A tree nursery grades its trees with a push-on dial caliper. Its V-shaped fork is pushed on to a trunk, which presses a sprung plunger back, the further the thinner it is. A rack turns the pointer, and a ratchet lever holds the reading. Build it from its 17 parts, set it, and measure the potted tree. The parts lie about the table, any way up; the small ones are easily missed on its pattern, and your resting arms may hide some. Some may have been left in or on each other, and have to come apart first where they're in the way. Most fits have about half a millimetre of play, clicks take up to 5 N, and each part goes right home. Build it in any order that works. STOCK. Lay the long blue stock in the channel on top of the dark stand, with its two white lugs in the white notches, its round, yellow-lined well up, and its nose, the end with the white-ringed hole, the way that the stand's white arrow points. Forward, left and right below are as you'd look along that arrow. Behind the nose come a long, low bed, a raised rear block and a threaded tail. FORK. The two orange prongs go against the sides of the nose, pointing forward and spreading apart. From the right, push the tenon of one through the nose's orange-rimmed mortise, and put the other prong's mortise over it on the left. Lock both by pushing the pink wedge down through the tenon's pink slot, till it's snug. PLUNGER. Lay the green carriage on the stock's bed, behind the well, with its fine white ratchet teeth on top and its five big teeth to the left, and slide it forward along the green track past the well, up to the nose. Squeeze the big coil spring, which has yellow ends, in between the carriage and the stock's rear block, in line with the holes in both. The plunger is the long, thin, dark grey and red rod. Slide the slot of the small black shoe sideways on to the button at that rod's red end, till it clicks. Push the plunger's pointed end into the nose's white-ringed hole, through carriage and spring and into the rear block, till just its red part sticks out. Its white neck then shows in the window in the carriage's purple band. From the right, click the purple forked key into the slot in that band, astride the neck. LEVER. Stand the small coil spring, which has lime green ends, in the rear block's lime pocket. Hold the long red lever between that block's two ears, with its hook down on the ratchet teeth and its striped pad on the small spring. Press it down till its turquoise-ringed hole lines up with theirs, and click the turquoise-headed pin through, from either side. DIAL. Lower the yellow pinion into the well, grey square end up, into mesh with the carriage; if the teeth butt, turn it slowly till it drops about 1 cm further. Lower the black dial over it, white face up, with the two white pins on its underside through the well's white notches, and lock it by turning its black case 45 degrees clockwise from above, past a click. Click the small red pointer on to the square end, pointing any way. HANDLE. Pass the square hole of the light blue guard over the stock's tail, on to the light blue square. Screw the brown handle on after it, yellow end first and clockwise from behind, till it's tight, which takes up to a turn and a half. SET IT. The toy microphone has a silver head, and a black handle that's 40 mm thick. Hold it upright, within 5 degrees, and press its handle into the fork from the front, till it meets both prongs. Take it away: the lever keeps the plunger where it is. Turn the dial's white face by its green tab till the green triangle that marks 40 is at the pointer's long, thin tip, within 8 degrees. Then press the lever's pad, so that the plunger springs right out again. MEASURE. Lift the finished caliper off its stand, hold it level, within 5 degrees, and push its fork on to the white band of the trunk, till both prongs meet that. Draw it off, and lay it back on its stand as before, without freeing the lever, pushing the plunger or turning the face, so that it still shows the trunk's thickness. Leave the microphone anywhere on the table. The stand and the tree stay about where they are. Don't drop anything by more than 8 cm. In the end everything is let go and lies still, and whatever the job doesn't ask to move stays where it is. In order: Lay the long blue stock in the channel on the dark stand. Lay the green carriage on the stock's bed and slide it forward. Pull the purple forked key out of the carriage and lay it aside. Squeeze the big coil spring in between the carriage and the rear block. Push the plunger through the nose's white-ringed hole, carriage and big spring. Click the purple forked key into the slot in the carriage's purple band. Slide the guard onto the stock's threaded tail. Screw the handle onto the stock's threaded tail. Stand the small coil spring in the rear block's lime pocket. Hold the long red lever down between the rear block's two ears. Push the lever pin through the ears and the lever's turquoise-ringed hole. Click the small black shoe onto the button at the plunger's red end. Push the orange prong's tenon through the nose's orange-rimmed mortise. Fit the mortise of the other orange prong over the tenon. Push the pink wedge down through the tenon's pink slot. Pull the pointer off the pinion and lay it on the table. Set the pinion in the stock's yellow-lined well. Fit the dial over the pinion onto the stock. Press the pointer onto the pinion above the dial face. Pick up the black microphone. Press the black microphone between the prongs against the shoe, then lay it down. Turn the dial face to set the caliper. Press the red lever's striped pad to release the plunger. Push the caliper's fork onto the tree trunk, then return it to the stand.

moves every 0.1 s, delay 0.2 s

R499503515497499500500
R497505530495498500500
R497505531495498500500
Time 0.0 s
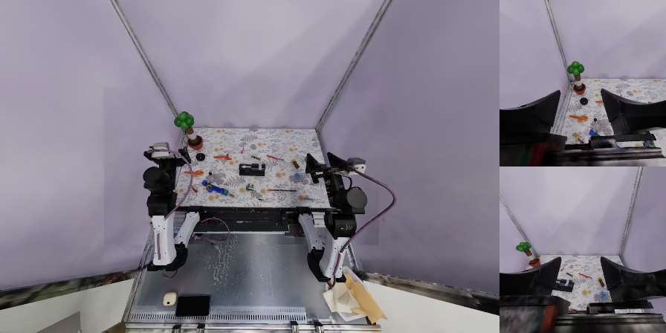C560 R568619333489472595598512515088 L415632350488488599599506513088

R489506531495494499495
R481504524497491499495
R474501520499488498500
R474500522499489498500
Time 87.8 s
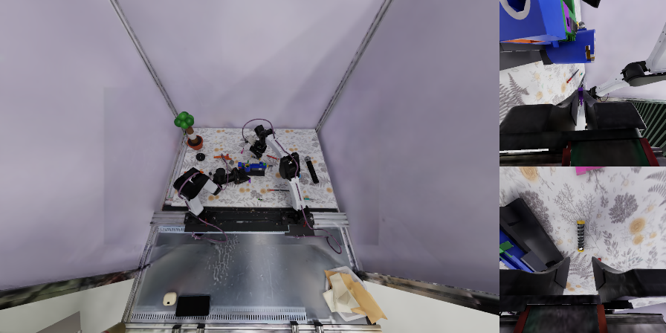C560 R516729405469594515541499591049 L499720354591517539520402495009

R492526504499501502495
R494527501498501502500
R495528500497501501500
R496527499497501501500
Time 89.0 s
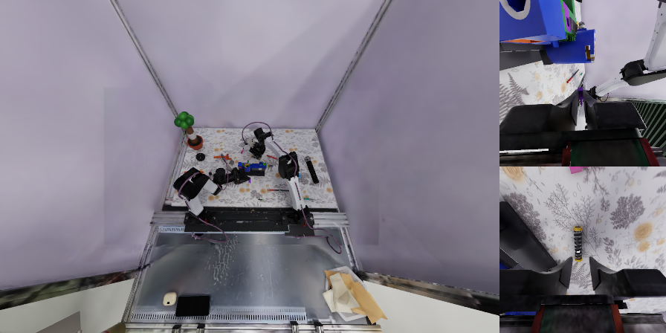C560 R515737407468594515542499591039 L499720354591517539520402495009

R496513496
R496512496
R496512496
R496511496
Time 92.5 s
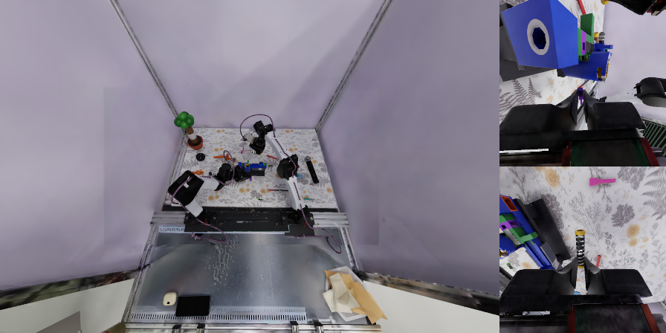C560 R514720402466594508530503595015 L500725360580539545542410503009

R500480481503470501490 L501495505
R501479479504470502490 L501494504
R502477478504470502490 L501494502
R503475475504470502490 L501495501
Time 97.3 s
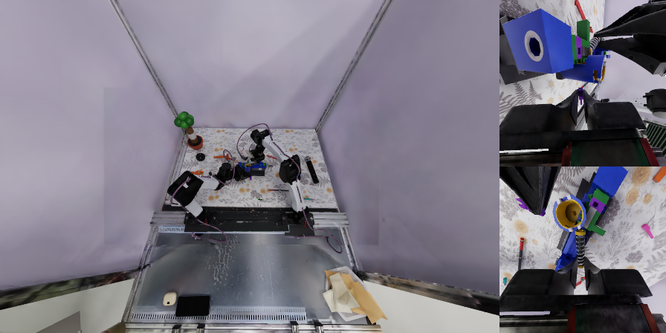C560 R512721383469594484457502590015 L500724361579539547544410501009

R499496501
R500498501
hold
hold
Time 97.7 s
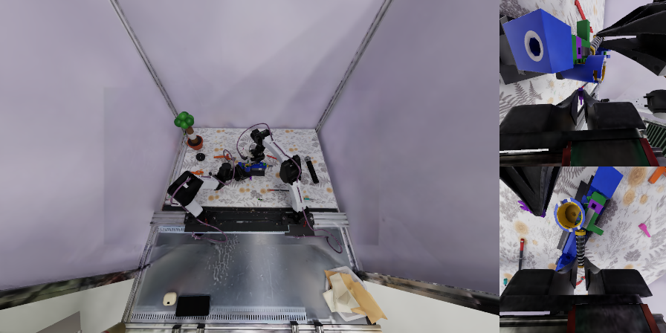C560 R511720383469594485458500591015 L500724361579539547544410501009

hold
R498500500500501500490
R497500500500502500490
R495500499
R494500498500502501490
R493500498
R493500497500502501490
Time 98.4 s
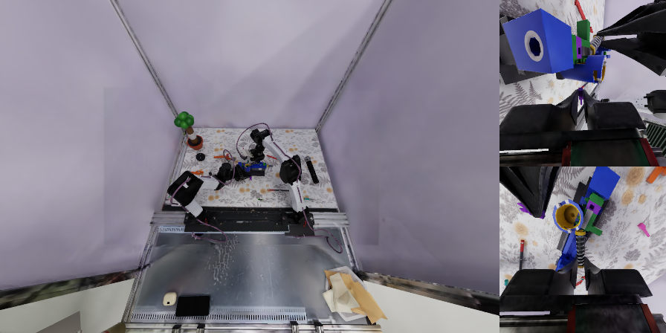C560 R511719383468594486459500591015 L500724361579539547544410501009

R492499498
R490498498
R488498498501501502490
R486498497
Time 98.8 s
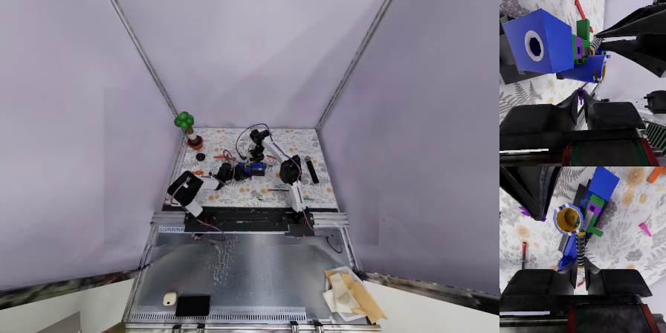C560 R510720383468594486461501592015 L500724361579539547544410501009

R484498496
R483499495
R483498495
R484499496500500503490
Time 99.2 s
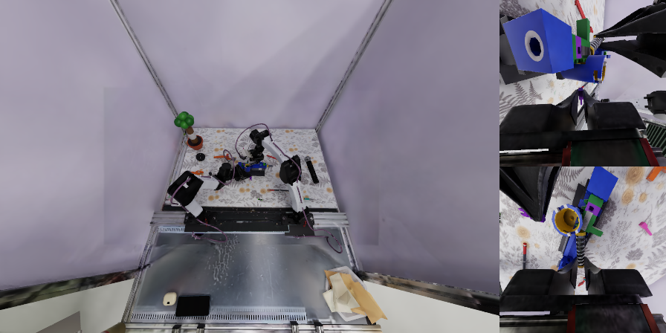C560 R510720383468594486463501593015 L500724361579539547544410501009

R486499496500500503490
R486499496500499503490
R486499496500499503490
R486499496500499503490
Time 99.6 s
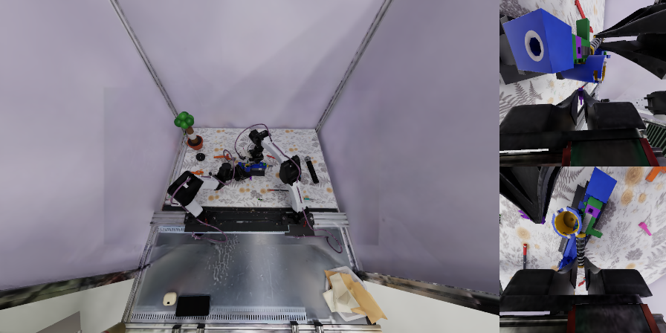C560 R509720382469594487463501593015 L500724361579539547544410501009

R487499496500499503490
R489499497500499503490
R493499500500499504490
R495499502500499504490
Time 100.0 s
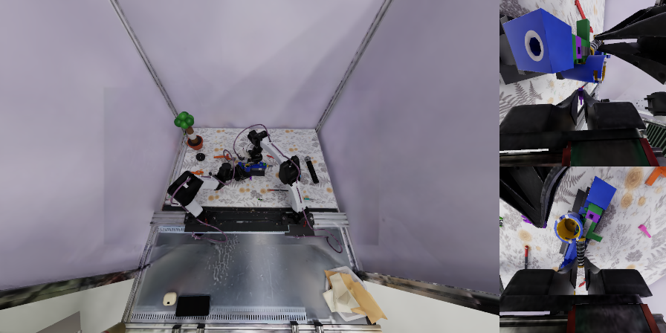C560 R508720381469594487464501593015 L500724361579539547544410501009

R495499502500499503490
R495499501500499503490
R495499501500499503490
R495499502500499503490
R495499501500499503490
R495499501500499503490
R495499501500499503490
R495499501500499503490
R495499501
R495499501
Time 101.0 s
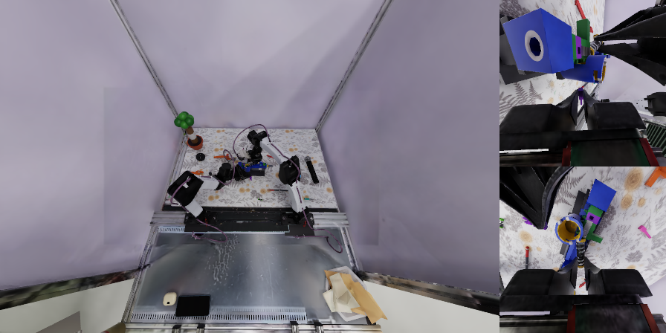C560 R507720381469594487464501593015 L500724361579539547544410501009

R495499501
R495499503501504503490
R494499504502509503490
R495499503502513503490
R495499502502515503490
R497499501502514502490
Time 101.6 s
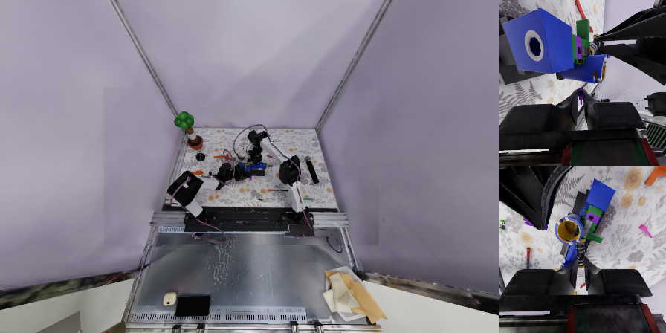C560 R507720381468594487467501594015 L500724361579539547544410501009

R498499499502512501490
R498499499502510500490
R498499500502507500490
R498499501502505499490
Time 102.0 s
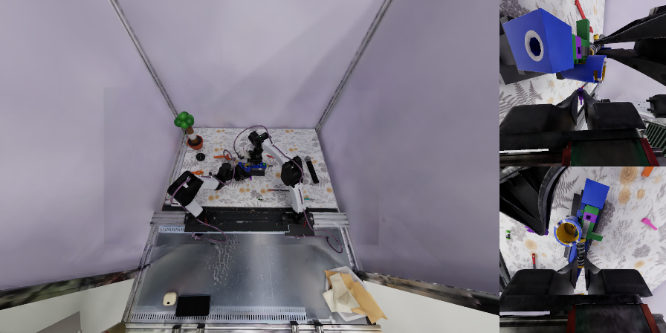C560 R508720380465593491478501598015 L500724361579539547544410501009

R499499502502503499490
R499499502503502499490
R499499502503502499490
R499499502503501499490
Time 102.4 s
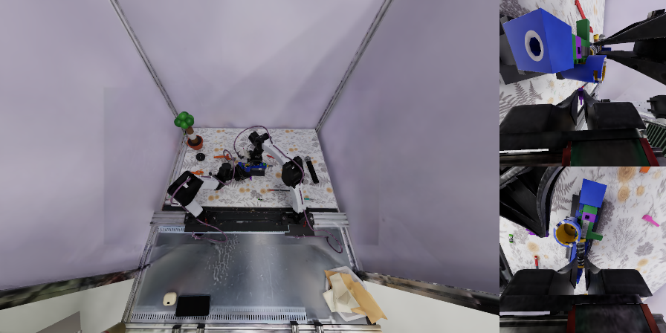C560 R508720379464593492482502598015 L500724361579539547544410501009

R499499503
R499499503503500499490
R499499503
R499499503
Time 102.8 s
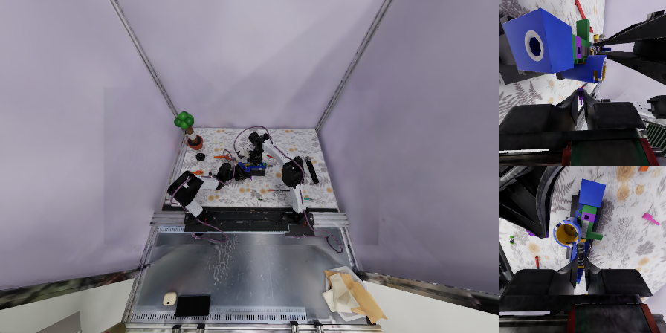C560 R508720379464593492484502599015 L500724361579539547544410501009

R499499503
R499499503
R499499503
R498499504503505499490
R497499505503511500490
R498499504503514500490
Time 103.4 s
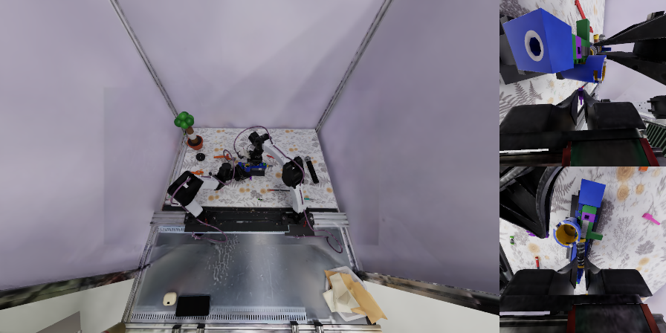C560 R508720379464593493484502599015 L500724361579539547544410501009

R498499503503515500490
R500500503503512499490
R501502503503509499490
R504502504503506499490
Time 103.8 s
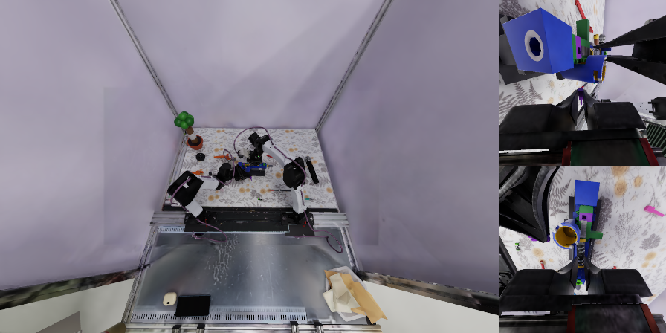C560 R507720378463593497496502600015 L500724361579539547544410501009

R507502505503504498490
R508502505502503498490
R507502505502502497490
R507502505502502497490
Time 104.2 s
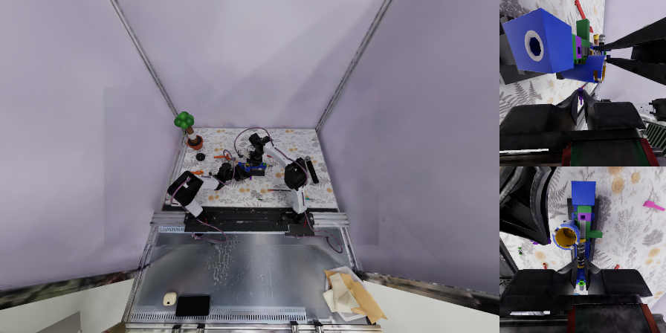C560 R507720377462593499501501600015 L500724361579539547544410501009

R507502505502501497490
R507502505502501497490
R507502505502501497490
R507502505502501497490
R507502505502501497490
R507502505502501497490
R507502505502501497490
R506501504501501497490
R506501503
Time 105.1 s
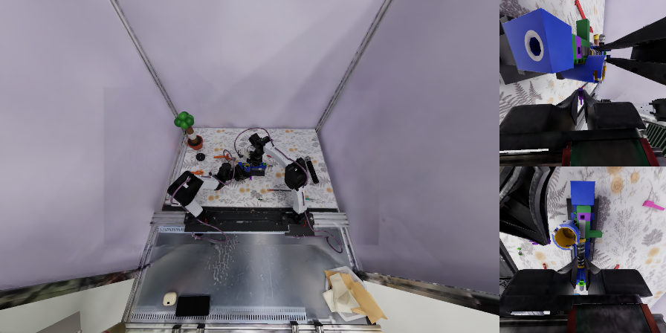C560 R507720377462593500502501600015 L500724361579539547544410501009

R505501502
R504501501
R503500500
R503500500
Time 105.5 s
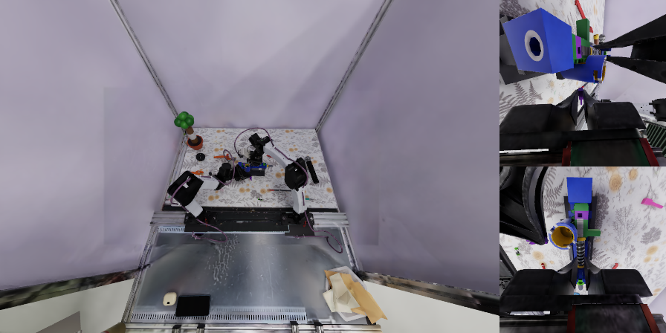C560 R508720378464593501502499600015 L500724361579539547544410501009

R502500500
R502500500
R502500500
hold
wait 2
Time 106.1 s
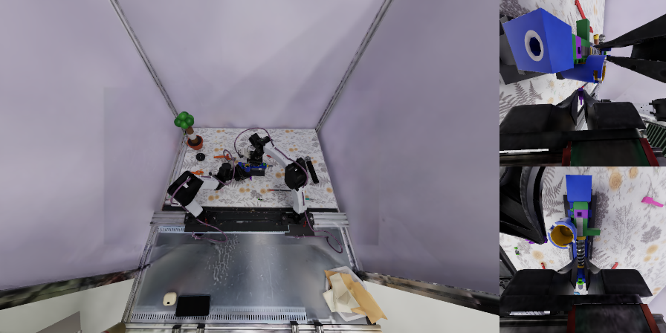C560 R509720378465593502502499600015 L500724361579539547544410501009

hold
R499502499
R499502499
R499503499
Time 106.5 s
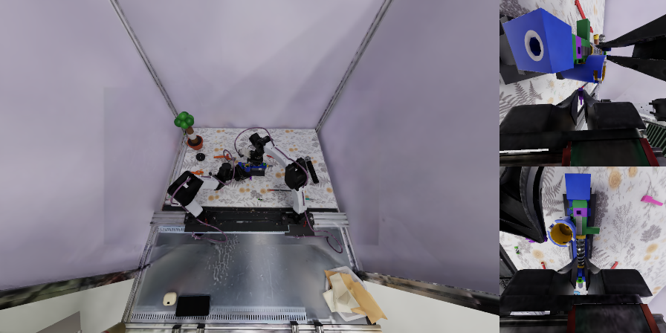C560 R509720378465594502503499600015 L500724361579539547544410501009

R500503498499500500514
R501503497499500500510
R503498496498500499509
R507494493497500498500
R510489492497500497500
R514487490496500496500
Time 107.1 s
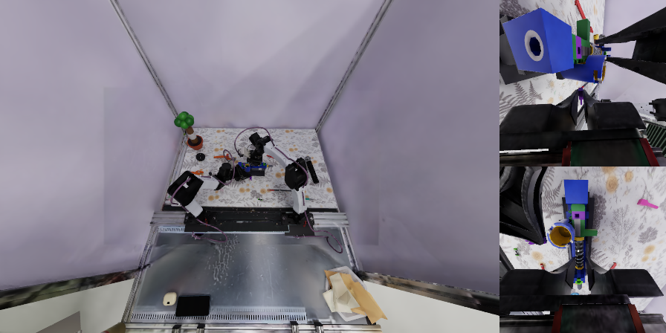C560 R508719379462593503503498600025 L500724361579539547544410501009

R515484492497500496500
R514481493497500496500
R514487491497500496500
R515495490496501495500
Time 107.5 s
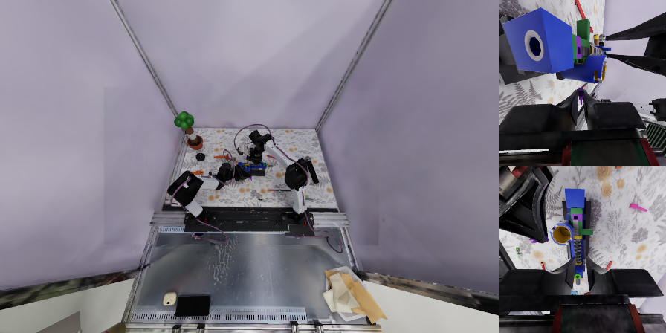C560 R507714380461592504502496600025 L500724361579539547544410501009

R516504488494501494500
R516505488494501495500
R515505490495501495500
R514504491495501495500
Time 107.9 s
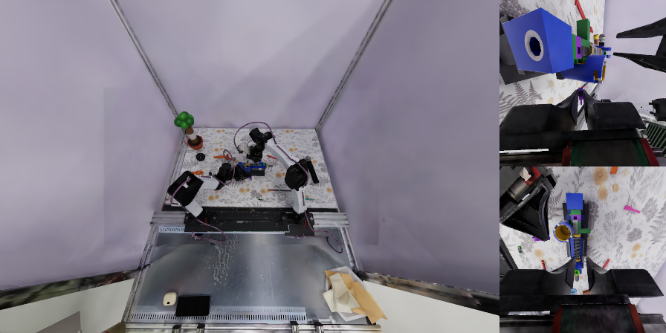C560 R507710380460592505501495600025 L500724361579539547544410501009

R513504492496501496500
R510503493497501496500
R506503496498500497500
R504502497
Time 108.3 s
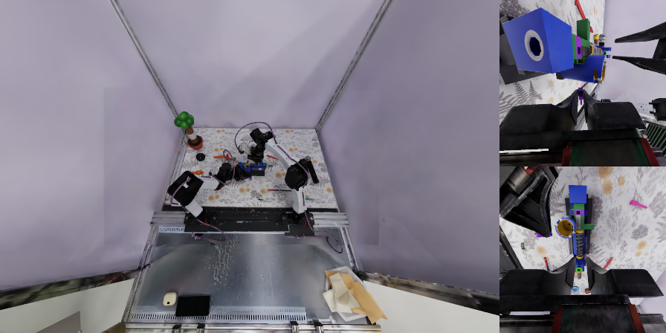C560 R509711379463593502502498600025 L500724361579539547544410501009

R502502499
hold
hold
hold
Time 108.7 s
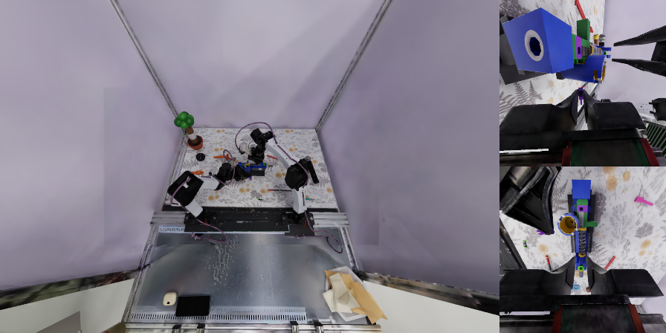C560 R510711378464593500502500600025 L500724361579539547544410501009

hold
hold
hold
R494504501500501500500
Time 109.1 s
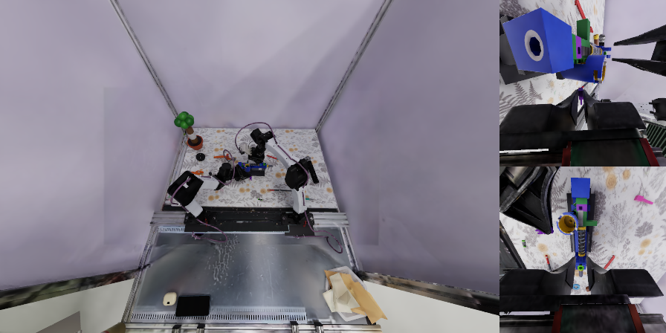C560 R511711378465594501502500600025 L500724361579539547544410501009

R489507501
R486511502
R483514504
R483514504
R485513504
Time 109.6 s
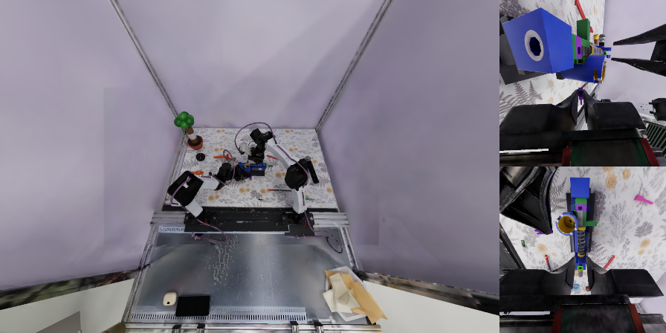C560 R510712378465594501502499600025 L500724361579539547544410501009

R487511504501503501500
R488509504501503502500
R489511502
R491512501499502501500
